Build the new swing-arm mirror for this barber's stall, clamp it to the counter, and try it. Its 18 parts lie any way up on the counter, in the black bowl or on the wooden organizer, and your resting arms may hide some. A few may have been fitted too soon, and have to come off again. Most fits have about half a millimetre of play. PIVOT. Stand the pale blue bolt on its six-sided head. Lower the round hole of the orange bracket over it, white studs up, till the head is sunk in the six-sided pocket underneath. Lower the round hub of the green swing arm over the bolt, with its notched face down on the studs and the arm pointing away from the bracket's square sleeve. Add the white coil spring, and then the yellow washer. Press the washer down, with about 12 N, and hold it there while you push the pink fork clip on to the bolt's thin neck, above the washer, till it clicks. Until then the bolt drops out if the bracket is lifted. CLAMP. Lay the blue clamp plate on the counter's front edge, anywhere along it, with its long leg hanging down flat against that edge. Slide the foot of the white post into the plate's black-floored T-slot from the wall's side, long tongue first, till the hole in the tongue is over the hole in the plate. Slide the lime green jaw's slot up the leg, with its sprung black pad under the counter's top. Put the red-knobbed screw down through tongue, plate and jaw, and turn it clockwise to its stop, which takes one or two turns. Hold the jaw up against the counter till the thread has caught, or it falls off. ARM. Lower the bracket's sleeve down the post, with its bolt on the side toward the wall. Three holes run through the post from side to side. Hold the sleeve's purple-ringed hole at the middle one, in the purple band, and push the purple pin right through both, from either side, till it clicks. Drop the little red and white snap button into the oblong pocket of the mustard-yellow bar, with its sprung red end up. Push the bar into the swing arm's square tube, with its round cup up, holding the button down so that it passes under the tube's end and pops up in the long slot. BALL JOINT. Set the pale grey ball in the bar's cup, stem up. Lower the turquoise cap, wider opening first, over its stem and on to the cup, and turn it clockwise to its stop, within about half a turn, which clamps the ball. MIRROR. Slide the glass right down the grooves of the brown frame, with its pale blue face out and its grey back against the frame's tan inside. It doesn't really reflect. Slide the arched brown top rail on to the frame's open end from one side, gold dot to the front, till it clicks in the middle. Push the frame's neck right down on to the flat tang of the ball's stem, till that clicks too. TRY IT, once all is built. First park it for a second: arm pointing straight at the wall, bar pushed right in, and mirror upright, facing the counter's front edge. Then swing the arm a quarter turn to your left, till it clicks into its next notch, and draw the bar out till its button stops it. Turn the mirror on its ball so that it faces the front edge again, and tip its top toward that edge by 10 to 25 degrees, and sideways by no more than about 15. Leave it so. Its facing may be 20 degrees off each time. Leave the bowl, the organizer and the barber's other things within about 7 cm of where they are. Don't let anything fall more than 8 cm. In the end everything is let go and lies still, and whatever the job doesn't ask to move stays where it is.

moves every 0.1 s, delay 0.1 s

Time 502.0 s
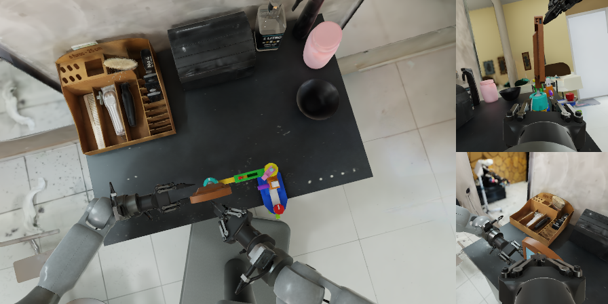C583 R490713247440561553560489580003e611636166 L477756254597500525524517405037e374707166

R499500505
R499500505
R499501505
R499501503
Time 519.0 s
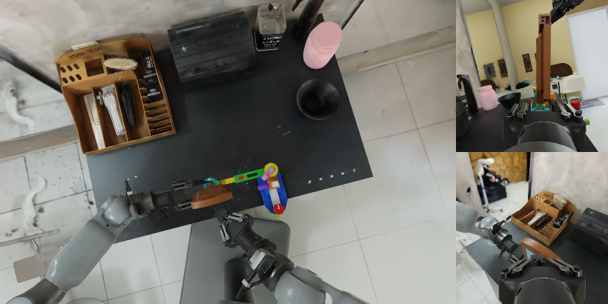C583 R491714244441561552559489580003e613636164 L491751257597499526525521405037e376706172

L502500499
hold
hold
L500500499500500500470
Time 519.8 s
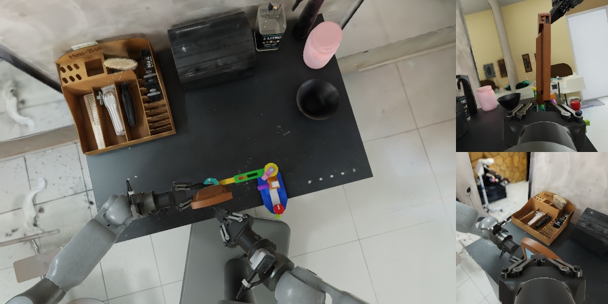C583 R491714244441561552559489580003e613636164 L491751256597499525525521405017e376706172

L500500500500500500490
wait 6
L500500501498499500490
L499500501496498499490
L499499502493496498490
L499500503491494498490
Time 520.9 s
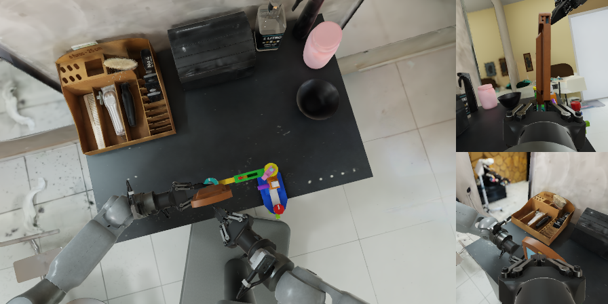C583 R491714244441561552559489580003e613636164 L491751257596500528528515405017e375706171

R502500501 L499499503490492497490
R503500502 L499499503490491496490
R504500502 L500499502492493497490
R504500502500499500500 L500500501494495498490
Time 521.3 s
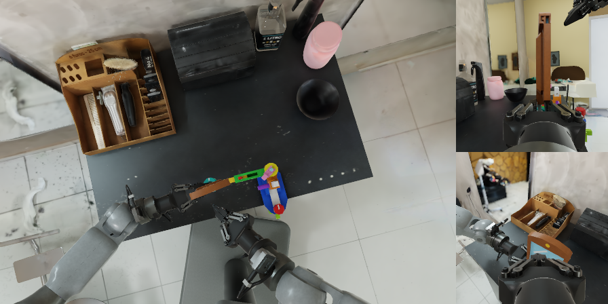C583 R492714245440561553559489580003e613636164 L491751258592500539539502408017e375707167

R504500502 L500500500498496499490
R505500503 L500500499501496501490
R505500503 L501500498504495502490
R505500503 L501500498506493503490
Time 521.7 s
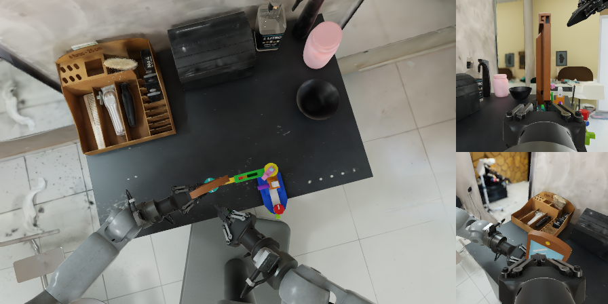C583 R493714245440561552558489580003e615637164 L491751259589501545545504411017e374707164

R504500503 L501500498506493503490
R504500503 L502500497505494503490
R504500503 L501500498504496502490
R505500503 L501500498502498501490
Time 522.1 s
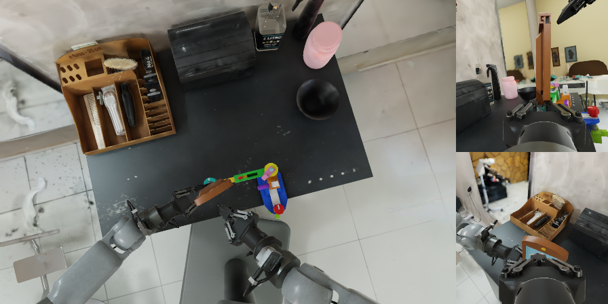C583 R494714246440561552558489580003e616638163 L491751258585501552552513415017e374707161

R503500503
R502500502
hold
hold
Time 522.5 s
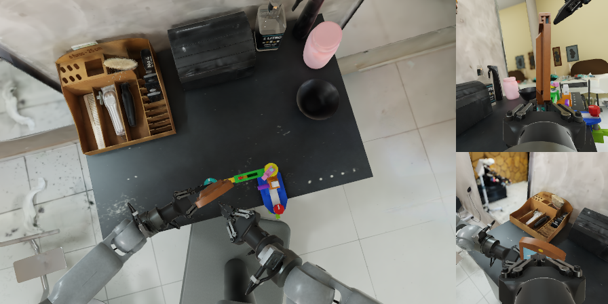C583 R495713246440561552559489580003e616638163 L491751258585500553552514416017e374707160

hold
R500501502
R499500504
R499500503
R498500503 L500500500500500500505
R498500503
R498500502 L500500500500500500514
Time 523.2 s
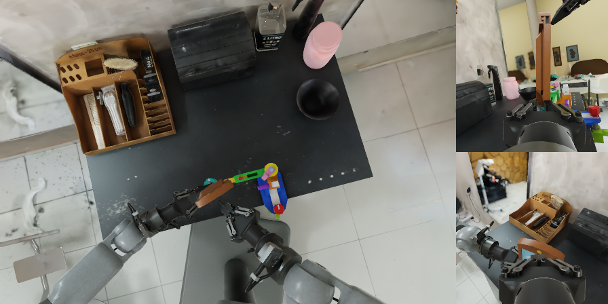C583 R495713248440561552559489580003e616638164 L491751258585500553552514416017e374707160

hold
L500500500500500500517
L500500500500500500509
L500500500500500500505
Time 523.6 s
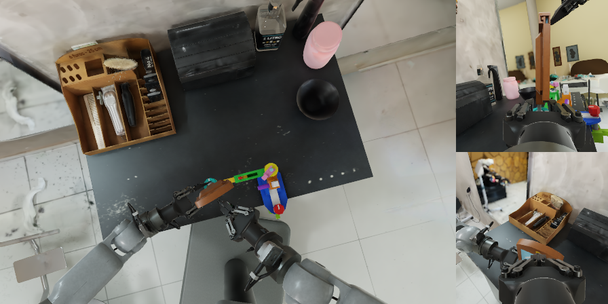C583 R494713248440561552559489580003e615638164 L491751258585501553552514416035e374707160

hold
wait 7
L496500498
R501500499 L493500496
R501501498 L488500493
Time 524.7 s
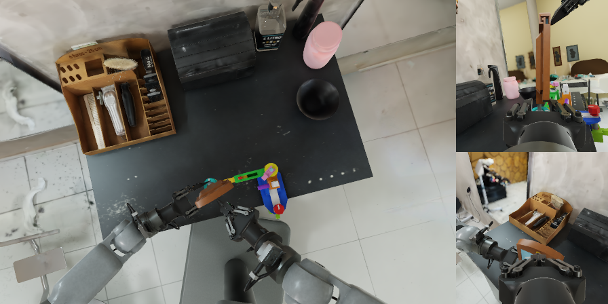C583 R494713248440561552559489580003e615638164 L490751257585501553553514416036e374707158

R502501497 L486500490
R502501497 L483502490
R503500498 L482503489
R503500498 L482507491
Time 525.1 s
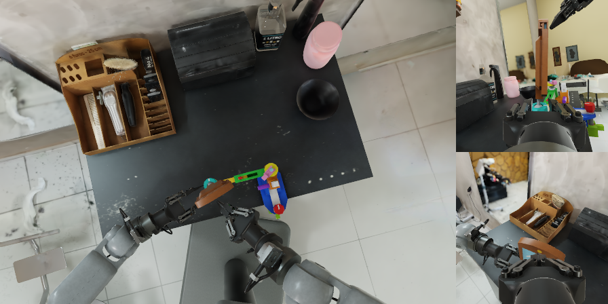C583 R494714247440561552558489581003e616638164 L484752252585500553552513416036e374707150

R503500498 L482510493
R503500498 L486511494
R503500498 L488511496e501505490
R503500498 L493507497e501506493
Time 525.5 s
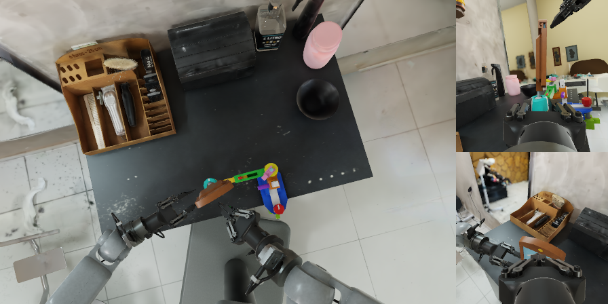C583 R495714246440561552558489581003e616638163 L478756250585500553552513416036e374707146

R503501498 L495503500
R503501499 L498501500
R503500500
R502500501e499497495
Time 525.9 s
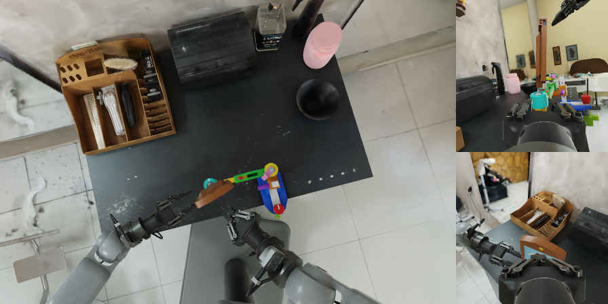C583 R495714245440561552558489581003e617638163 L477756250585501553552513416036e374708144

Re498497496
hold
hold
hold
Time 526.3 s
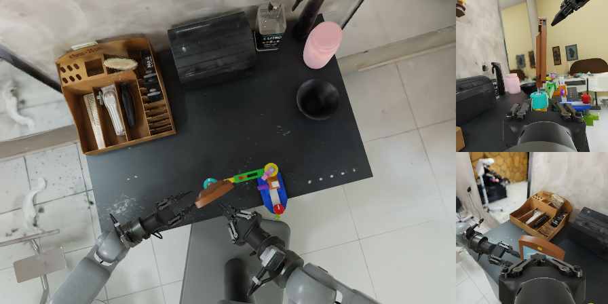C583 R496714246440561552559489580003e617638162 L477756250585501553552514416036e374708145

R499500501 L503502503499503500526
R499500502 L506504505497506499526
R499499503 L508505509495509499518
R499499503 L508507511495510499505
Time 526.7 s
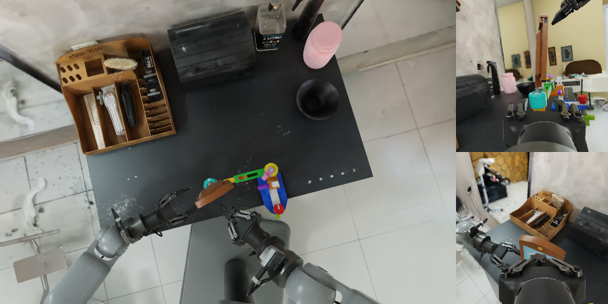C583 R495714246440561552559489580003e616638162 L479758251589502545545509411061e374708152

R498499503 L508507514495511500500
R498500503 L508507513494511500500
R498499503 L509506513495509500500
R498499503 L510506512496507500500
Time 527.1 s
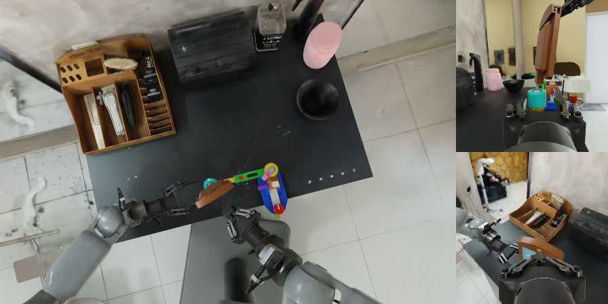C583 R495714247440561552559489580003e615637163 L483760255595504531531502405062e375706166

R498499503 L512504509498504500500
R498499503 L513503506
R498499502 L513502504
R498499501 L513501502
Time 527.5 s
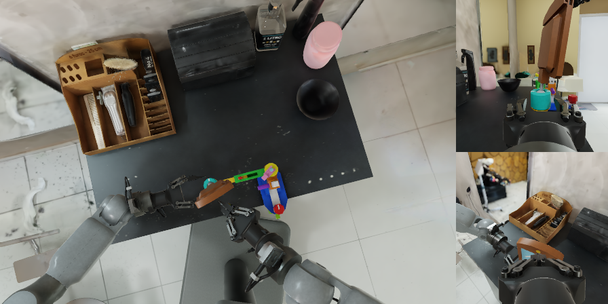C583 R495713248440561552559489580003e615637163 L488761258596504528528500404062e376706175

L510500501
L508501500
L504501500
L503500499
